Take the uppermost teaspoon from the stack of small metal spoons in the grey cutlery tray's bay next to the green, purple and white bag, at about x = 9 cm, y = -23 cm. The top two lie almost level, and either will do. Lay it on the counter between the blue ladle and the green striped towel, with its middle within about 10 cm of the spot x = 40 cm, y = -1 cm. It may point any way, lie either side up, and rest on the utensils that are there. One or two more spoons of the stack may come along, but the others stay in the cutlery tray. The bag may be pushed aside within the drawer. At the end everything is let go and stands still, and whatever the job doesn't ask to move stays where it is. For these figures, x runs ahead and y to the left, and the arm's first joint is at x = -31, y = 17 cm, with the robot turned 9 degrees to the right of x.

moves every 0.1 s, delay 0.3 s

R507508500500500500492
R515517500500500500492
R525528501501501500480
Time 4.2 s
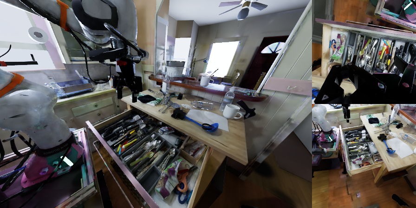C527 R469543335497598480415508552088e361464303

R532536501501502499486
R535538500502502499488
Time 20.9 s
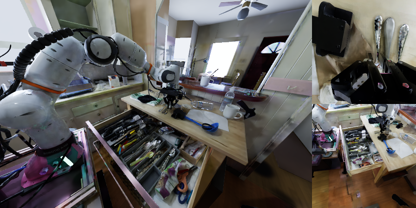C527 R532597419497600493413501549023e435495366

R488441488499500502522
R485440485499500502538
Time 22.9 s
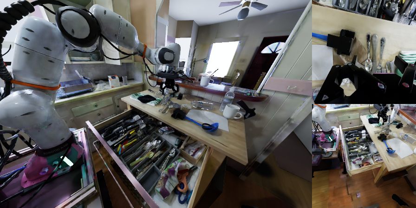C527 R525567411496600493413500550088e425480357

R502501501
R502501501
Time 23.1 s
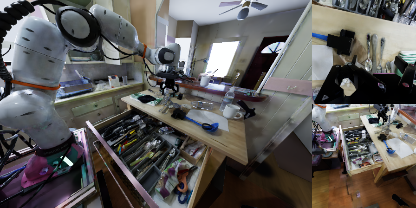C527 R525567411496600493413500550088e425480357

R502501501
R502501501
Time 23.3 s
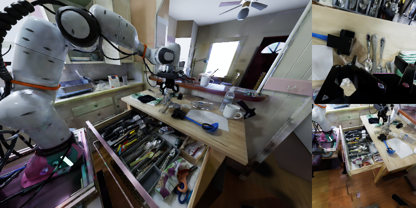C527 R525567411496600493413500550088e425480357

R502501501
R502501501
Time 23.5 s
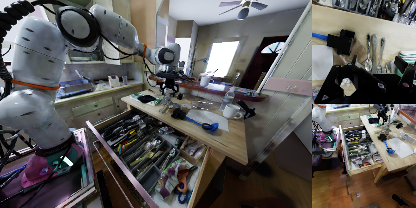C527 R525567411496600493413500550088e425480357

R502501501
R502501501
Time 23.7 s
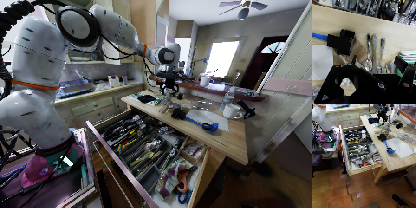C527 R525567411496600493413500550088e425480357

R502501501
R502501501
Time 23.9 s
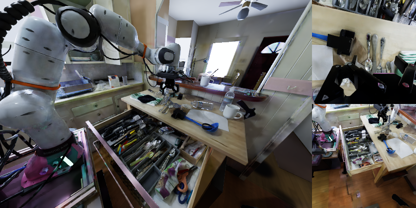C527 R525567411496600493413500550088e425480357

R502501501
R502500501
done
